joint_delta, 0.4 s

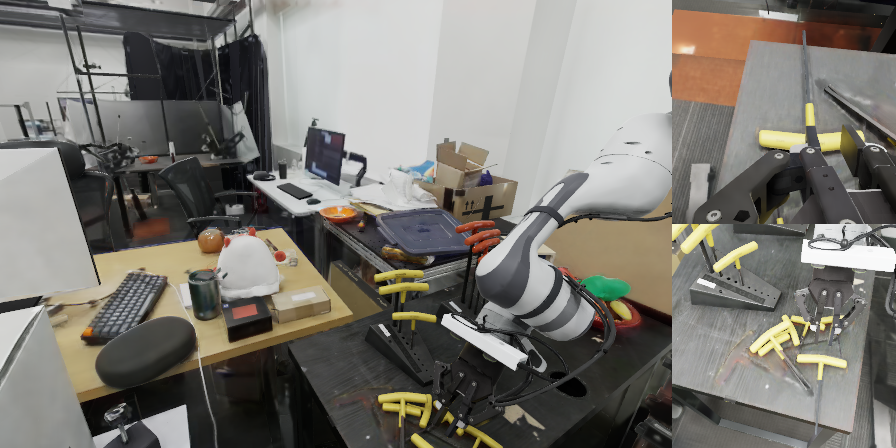R joints -46 71 42 -130 22 178 47, 441 174 72, 4 68 -73, 100 -7 0, 23. Camera 251 595 618, 71 -60 -36, -64 -77 1

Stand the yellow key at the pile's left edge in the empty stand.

R528519509508509526507499
